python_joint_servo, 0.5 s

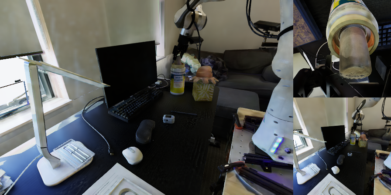R joints -29 19 -10 -105 18 139 -36, 568 -413 268, 30 -6 -95, 21 98 1, 75. Camera 165 633 482, 50 -76 -43, -85 -53 -4
arm.servo_j([-0.500, 0.331, -0.176, -1.839, 0.310, 2.429, -0.632])
arm.gripper.move(0.075)

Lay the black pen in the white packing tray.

arm.servo_j([-0.477, 0.217, -0.191, -1.821, 0.240, 2.295, -0.584])
